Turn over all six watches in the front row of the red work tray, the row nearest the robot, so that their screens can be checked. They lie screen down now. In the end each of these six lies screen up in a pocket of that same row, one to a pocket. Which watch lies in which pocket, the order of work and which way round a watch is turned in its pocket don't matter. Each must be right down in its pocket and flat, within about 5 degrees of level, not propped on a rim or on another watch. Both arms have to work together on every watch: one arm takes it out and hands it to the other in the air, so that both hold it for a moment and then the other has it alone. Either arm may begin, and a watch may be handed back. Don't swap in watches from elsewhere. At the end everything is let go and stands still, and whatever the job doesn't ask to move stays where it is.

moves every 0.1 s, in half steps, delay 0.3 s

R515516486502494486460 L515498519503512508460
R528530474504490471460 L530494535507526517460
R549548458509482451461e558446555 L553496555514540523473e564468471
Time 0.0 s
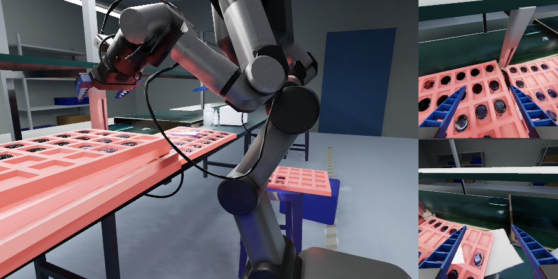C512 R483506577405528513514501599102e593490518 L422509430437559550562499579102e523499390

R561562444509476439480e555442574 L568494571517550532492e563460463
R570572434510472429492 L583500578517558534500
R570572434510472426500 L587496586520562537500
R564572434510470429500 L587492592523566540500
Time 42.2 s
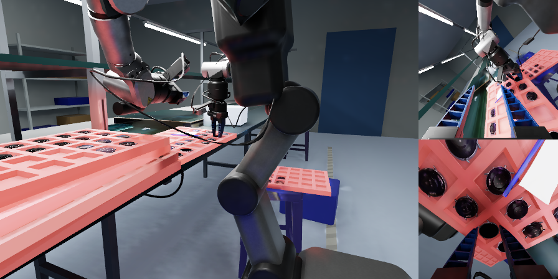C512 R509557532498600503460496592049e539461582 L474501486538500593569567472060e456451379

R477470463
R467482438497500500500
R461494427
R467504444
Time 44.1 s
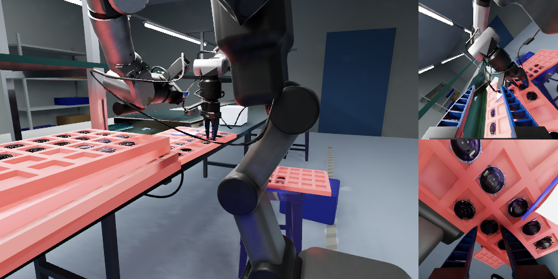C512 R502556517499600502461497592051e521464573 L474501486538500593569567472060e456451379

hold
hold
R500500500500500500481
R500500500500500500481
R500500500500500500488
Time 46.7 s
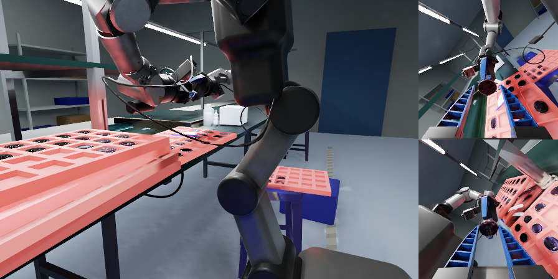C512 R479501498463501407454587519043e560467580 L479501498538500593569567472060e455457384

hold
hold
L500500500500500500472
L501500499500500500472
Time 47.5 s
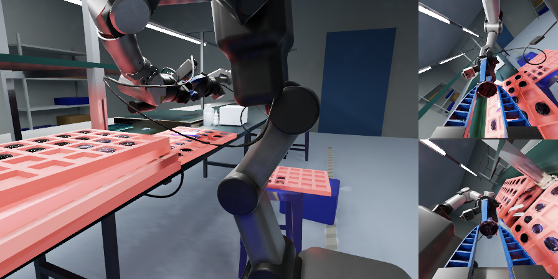C512 R479501498462500407454587519043e560468579 L479501499538500593569567472044e454458384

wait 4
R499500501500500500517
R499500501500500500517
R508502521503500508511 L498512490495500503490
R516500542507500517500 L497522479488500505490
R523504564508502521500 L501546474464500516490
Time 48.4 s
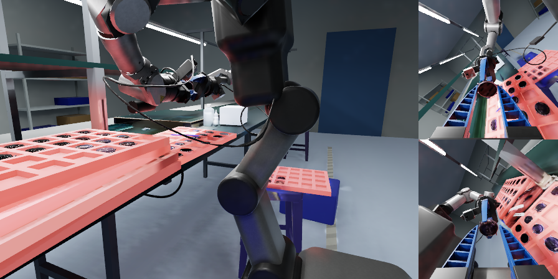C512 R479501498462500407454587519053e560467580 L479501498538499593569567472044e454457384

R529502575510500525500 L507564474445502526490
R527504575511502523500 L513570477434502532490
R524504570513502522500 L517578481428502535490
R518504549508500515500 L522578485427504536490
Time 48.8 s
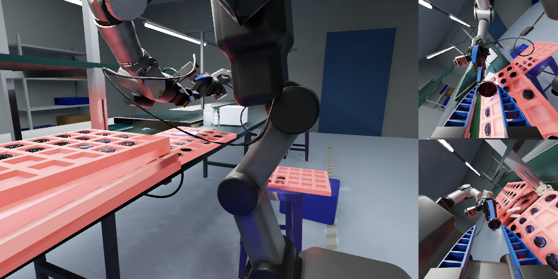C512 R483500507463499407442578522059e563465580 L479509494537521591564565459043e453451383

R512502532505500510500 L522580487425506535490
R505502515 L522576490427508534490
R500502506 L518574492430508534490
L510568498439506532490e517518682
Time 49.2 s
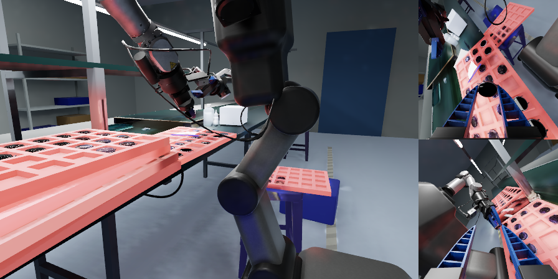C512 R488501519463500407432568527059e566463581 L482528489525573564550547427043e446436397

L506564500445506528490e533550646
L513552504458500516490
L509542505471500514490
L499528504486500509490e513550522
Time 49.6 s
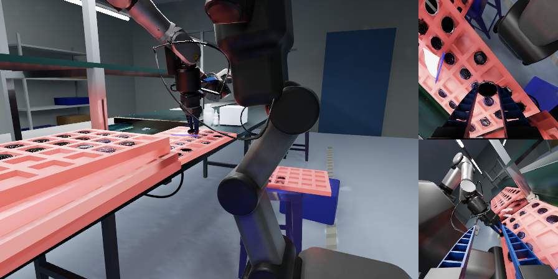C512 R488501521462500407431567528059e567462581 L484544486506598519540515409043e445433436

L500516503e495552485
L503508500
hold
L497500503
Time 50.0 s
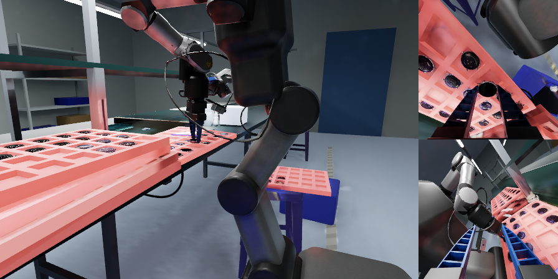C512 R488501521462500407431567528059e567462581 L485551487497600501538502408043e450442450

L497500503
hold
hold
hold
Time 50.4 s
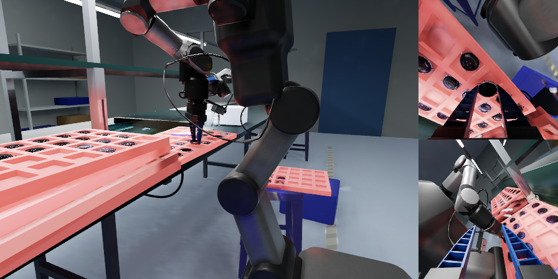C512 R488501521462500407431567528059e567462581 L486552487498600501539502408043e449445448

L499506501
L499514504
L500520503e499538486
L501520499e499546480
L504520498
L501512499
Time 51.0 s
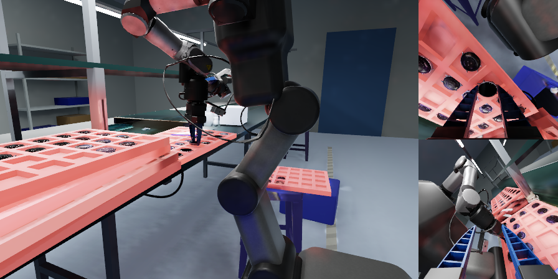C512 R488501521462500407431567528059e567462581 L485554487497600501539502408043e450446448

L501504499e501518490
Le500514492
hold
hold
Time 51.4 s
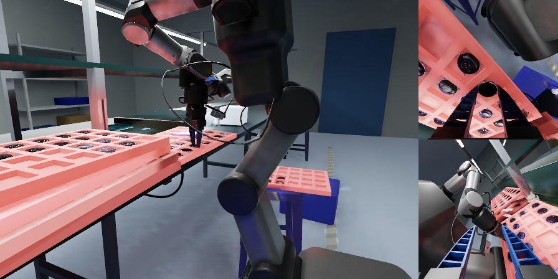C512 R488501521463500407431567528059e567462581 L485557487497600501539502408043e450452446

hold
L501500499499500499514
L501500499499500499506
L500488500
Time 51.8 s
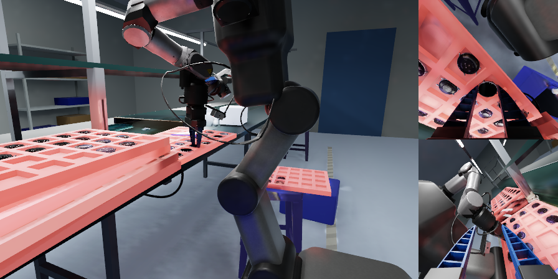C512 R488501521463500407431567528059e567462581 L485557487497600501539502408043e450453445

L500476500e495504485
L512470519503508497500e500506494
L528472538502512491500
L538484556504516490500
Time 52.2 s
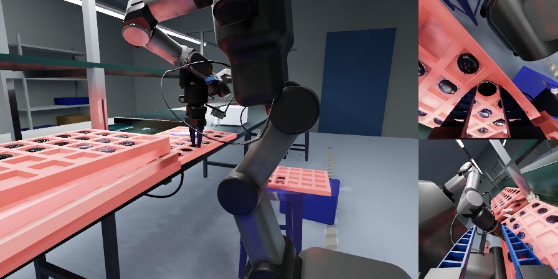C512 R488501521463500407431567528059e567462581 L485555487498600500539501408050e450453445

L542494570505518488500
L535504551504514490500
L520508534503508494500
L509508514
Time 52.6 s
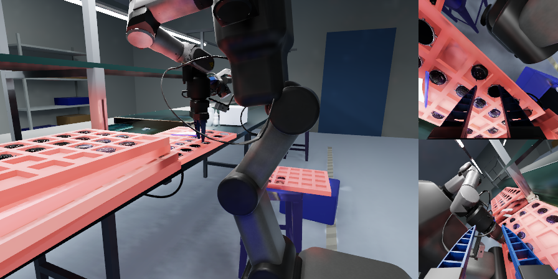C512 R488501521463500407431567528059e567462581 L491551496504600502529501404049e451454448

L506502505
hold
hold
hold
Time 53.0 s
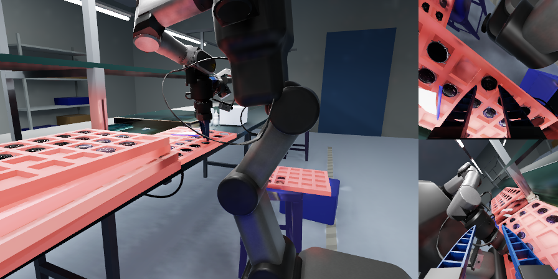C512 R488501521463500407431567528059e567462581 L495552502507600504524502403049e454456452

hold
L501506499
L501514496
L501518496
L501520499
L500520500
L499512499
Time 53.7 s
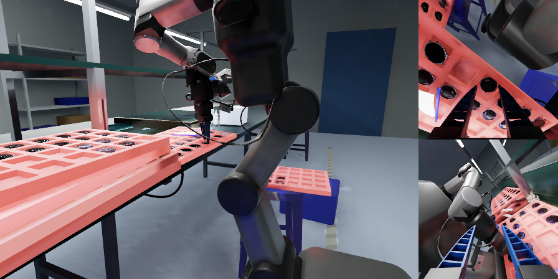C512 R488501521463500407431567528059e567462581 L495554501508600504524502403049e454457452

L499504499e501514493
Le501512493
hold
hold
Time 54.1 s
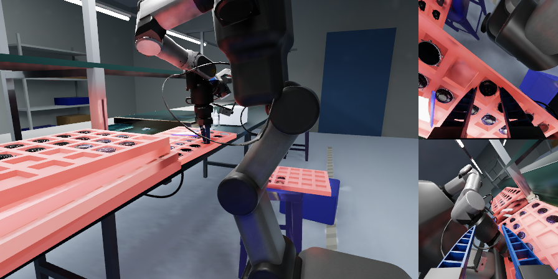C512 R488501521463500407431567528059e567462581 L495557501508600503524501403049e455459452

hold
L499500501500500500483
L499500501500500500483
L500500500500500500490
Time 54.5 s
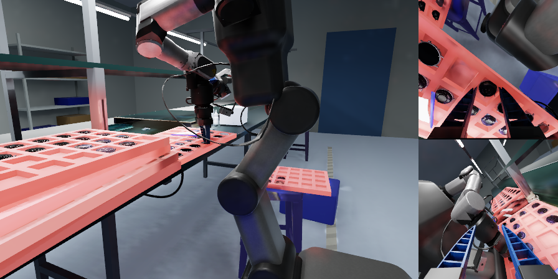C512 R488501521463500407431567528059e567462581 L496557501508600503524501403049e455460451

L501500499500500500490
L500482500503500500490
L499464499504500498490
L493438499529496486490
L489420498551494473490e439490343
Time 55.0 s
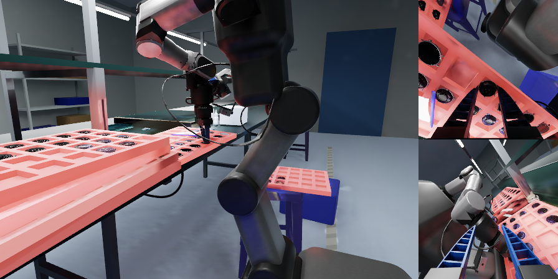C512 R488501521463500407431567528059e567462581 L495556501508600504524502403043e454459449

L478412486560492466490e456498294
L478406486567490461490
R497500489499500499500 L465406479567488464490
R493498478e493498502 L461406478567488461490
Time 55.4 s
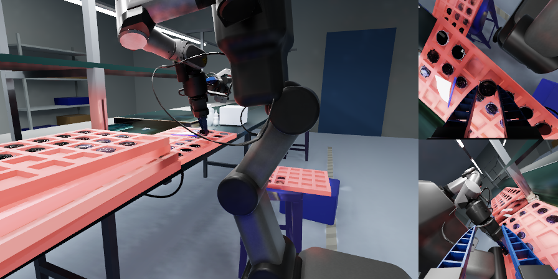C512 R488501521463500407431567528059e567463581 L494542502521593530528524407043e447456430

R487496461496498496500e489502501 L468444482542490471490
R492496474 L459454495536486481490e550542408
R498496490 L453454498534484483490e568570400
R492498479498500496500 L459446492541486475490e592596400
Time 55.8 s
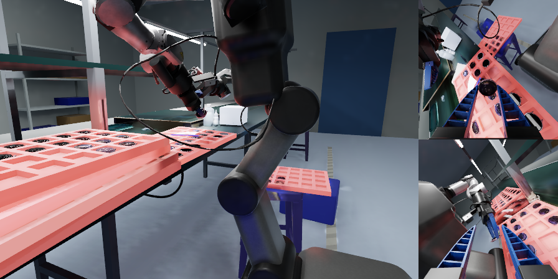C512 R487501518462499407432568527059e566463581 L491525499540564565540552424043e448451396

R492498479 L464448489538488478490e589586422
R490494467496498499500 L461436489547486472490e600592439
R482496454496498496500 L463432493549488469490
R482494446494496495500 L472442502542490474490
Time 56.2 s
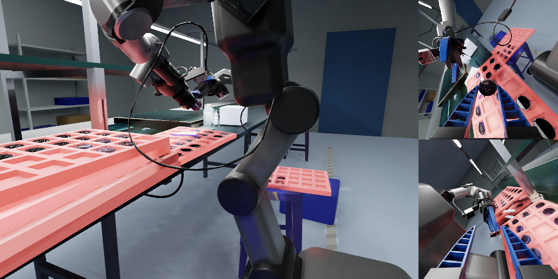C512 R485501514463499407433570526059e564464581 L485516498543543579549563439043e458461382

R483494450496496496500 L481452507534492477490
R485494457496496496500 L495468509522496485490
R488494462 L499482510514498491490
R492496476 L502490504507498495490
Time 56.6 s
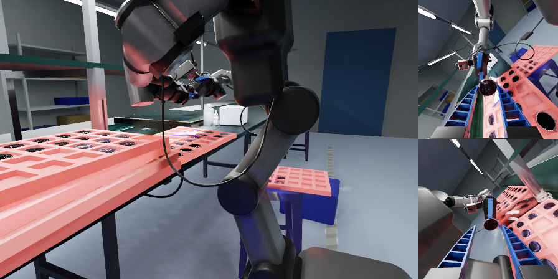C512 R482500505464498407435572523059e562467580 L479503497542507590564568465043e473477376

R496496483499500499500
R497498492e501510493
R501498496
hold
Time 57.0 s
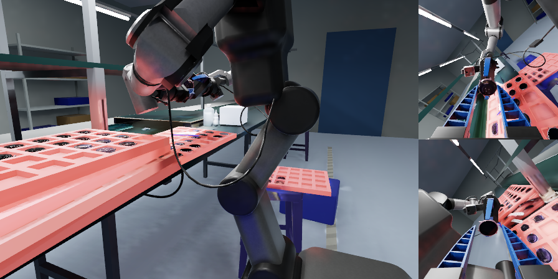C512 R479500499465497406436574521059e559469579 L479500499541496591569567472043e477482378

hold
hold
R500498500499500499472
R500498500499500499472
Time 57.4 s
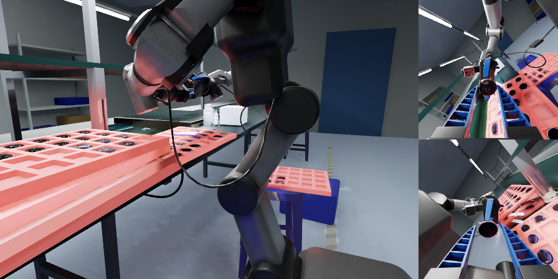C512 R479500498465497406436574521059e559470578 L479499499541496591569567472043e477482378

R500498500500500500485
R499500501500500500489
R499500501500500500489
R499500501500500500489
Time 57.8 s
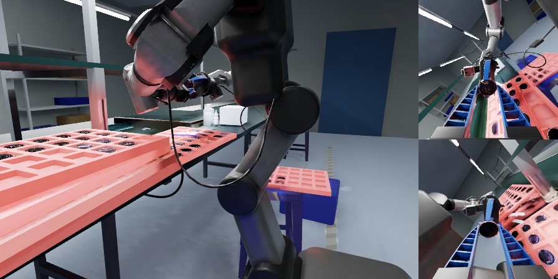C512 R479499498465496406436574521043e559470578 L479499499541496591569567472043e477482378

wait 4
L500502500500502500518
L500502500500502500518
R508510512507500498490 L494502489500498500512
R517522523512500495490 L489502477
R530544532539500487490 L484504464496498502500
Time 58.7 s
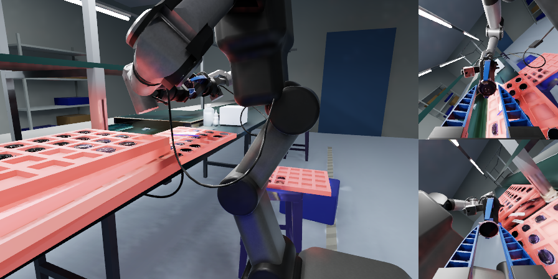C512 R479499498465496406436574521043e560469578 L479499499541496591569567472053e477482377

R540564536560500478490 L481506459495496503500
R550570534572496476490 L485506457
R553578531578496473490 L488506460497498500500
R554576527579496475490 L487506472
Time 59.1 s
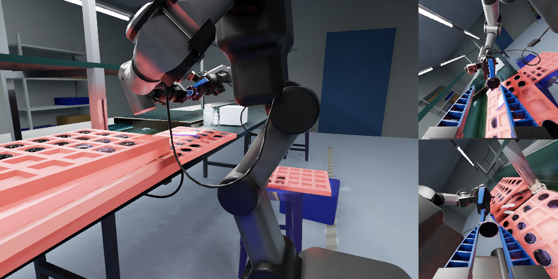C512 R483507504465518408443573537043e561460582 L477500493540498592569567472060e479480374

R551578524579494475490 L492504482
R545588524586496473490 L495504490
R541602532598496472490e387576485 L496504496
R527608535605500476490e356618462
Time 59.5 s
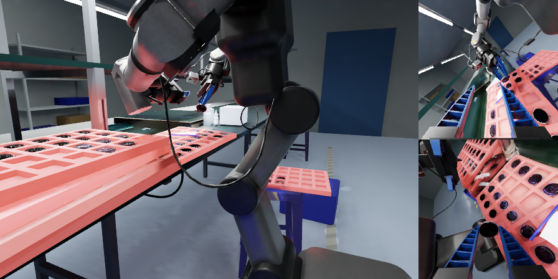C512 R493524511475567431455555570043e557440588 L475500487538499592569567472060e480476370

R502604540608504481490e326638433
R482586532593504492490e330624417
R475564513571500499490e355594410
R491536492528496498490e422540446
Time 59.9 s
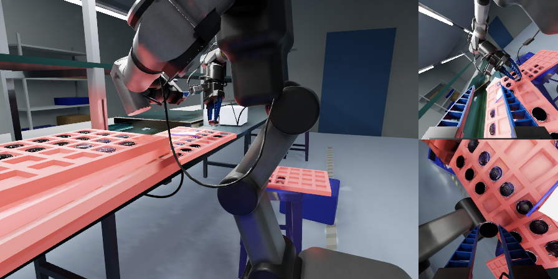C512 R505540514496593464459531586043e544447586 L474501486538499592569566472060e481476370

R503522494504496498490
R500510503
hold
hold
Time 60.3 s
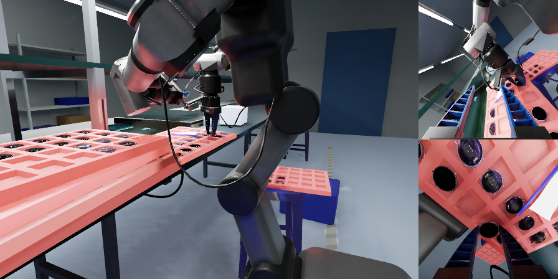C512 R502551517499600502461498592043e522463574 L474501486538499592569566472060e480476370

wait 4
R501508499
R501514499
R503520500
R503520500e491500495
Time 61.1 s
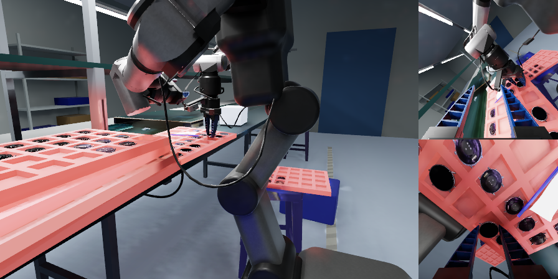C512 R502552517499600502461498592043e521463574 L474501486538499592569567472060e480476370

R503520500e488498495
R497510503
R497504503
hold
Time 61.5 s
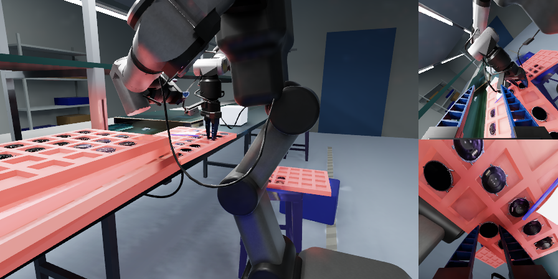C512 R502556517499600501460498592043e521464573 L474501486538499592569567472060e480476370

hold
hold
R499500501501502501514
R499500501501502501507
R500488500
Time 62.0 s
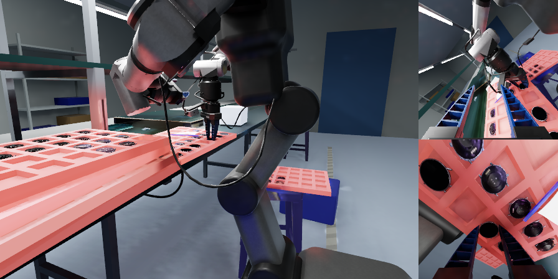C512 R502556517499600502460498592043e520463573 L474501486538499592569567472060e480476370

R500476500
R499446510
R502422518e496440526
R504404531e506418535
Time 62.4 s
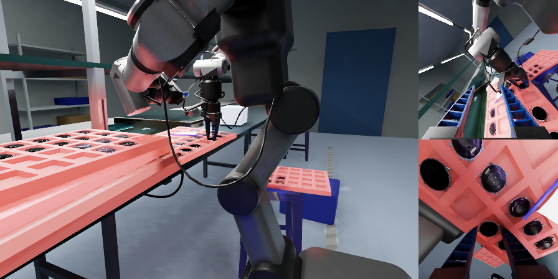C512 R503555517500600502461498592050e520462574 L474501486538499592569567472060e480476370

R507394544
R505418539
R500444530
R501472514
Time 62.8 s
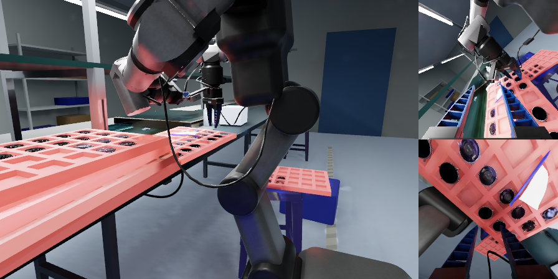C512 R505539522501600502461499592050e521451579 L474501486538499592569567472060e480476370

R496490504e499478501
Re493486499
hold
hold
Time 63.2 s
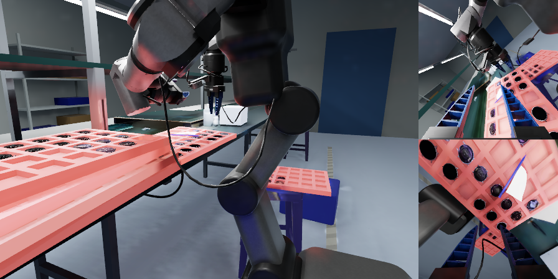C512 R506529526499600502461498592050e526441583 L474501486538499592569567472060e480476370

hold
L495488488493498505460
L489476477486496509460
L476472455478496513460
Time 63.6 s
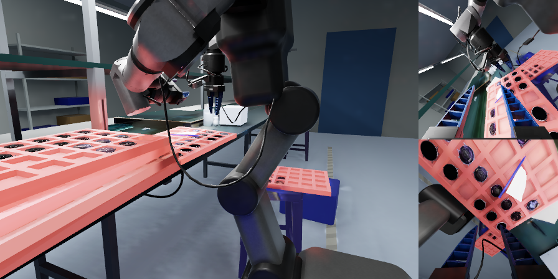C512 R506529526499600502461498592050e525440583 L474501486538499592569567472060e480475369

L465474437471496514474
L450484421466494520489
L443492411460494523500
L437504403456494522500
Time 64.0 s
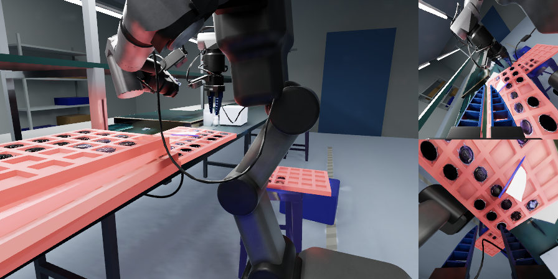C512 R506529526499600502461498592050e525440583 L470497479535513593566567465006e479462363

L434510400455494524500e508362497
L438518407459492522500e518406500
L460516437473496516500
L455522425467494516500
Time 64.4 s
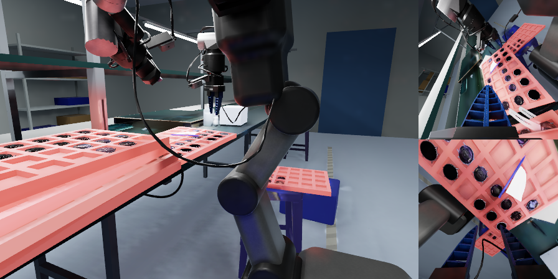C512 R506529526499600502461497592050e525440583 L457495460526545586557565449000e478435357

L437532403457492521500
L425534398455492526500
L431538403456492525500
L434542409459492525500
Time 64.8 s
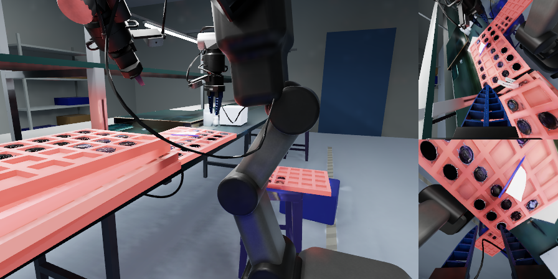C512 R506529526499600502461497592050e525440583 L446499443515569571550556435000e482424356

L440546414462494522500
L445548421463494520500
L454552432464494519500
L463554440467496516500
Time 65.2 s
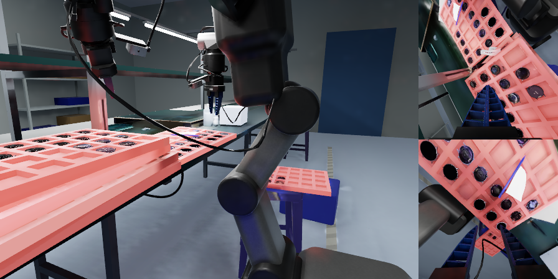C512 R506529526499600502461497592050e525440583 L431508423497589546546542422000e484423355

L475554453472498513500
L482554463477498511500
L493548475482500508500
L499542483486500504500
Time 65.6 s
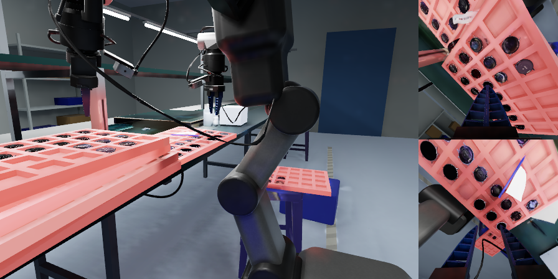C512 R506529526499600502461497592050e525440583 L421518408482596522545528415000e480420359

L501530490493500502500
L503520494
L503510494
L503504497
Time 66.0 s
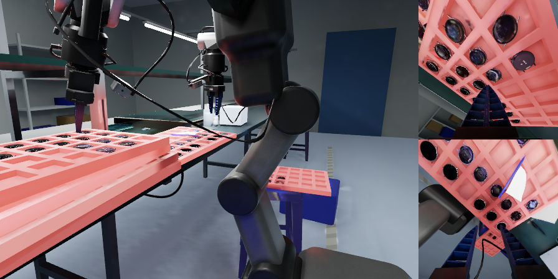C512 R506529526499600502461497592050e525440583 L418527404476596510545521413000e473417363

hold
hold
hold
hold
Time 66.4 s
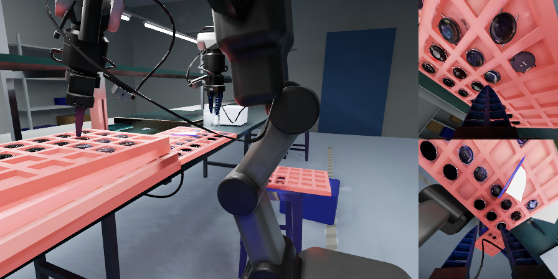C512 R506529526499600502461497592050e525440583 L418529403476596510544520413000e472416365

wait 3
L501504501
L501508501
L501510501
L500510500
L500508500
L500508500
L500508500
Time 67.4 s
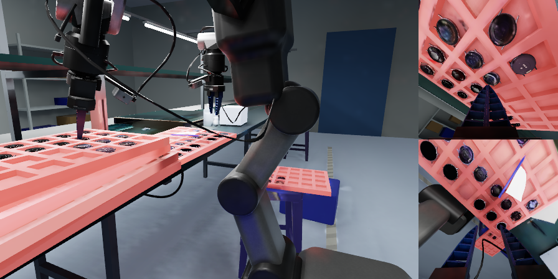C512 R506529526499600502461497592050e525440583 L418530403476596510544520413000e471416365

L500508497
L499508499
L499508499
L499506499
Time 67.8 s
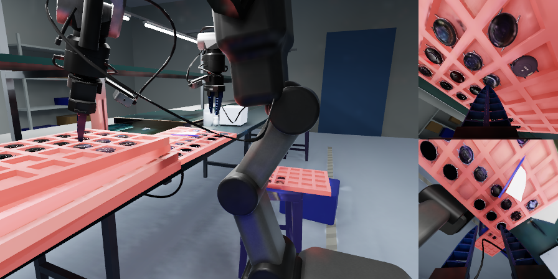C512 R506529526499600502461497592050e525440583 L418532403476596510544520413000e469416367

L499506499
L499508499
L500506500
L500506500
